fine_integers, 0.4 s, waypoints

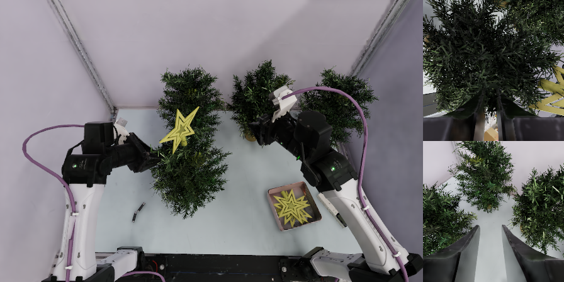R 343 -84 432, 79 58 -18, 59 -80 1, 34. L 265 200 354, 58 -52 -62, 30 -57 76, 12. Camera -82 33 980, 55 2 -84, 2 -100 -1
34314,-8447,43203,-20360,-6762,-17058,3355,26526,20015,35436,22005,6975,5599,1231

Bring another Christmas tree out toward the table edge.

37567,-13739,43652,-20919,-5860,-17655,3462,26679,20068,36221,21722,6792,6099,0
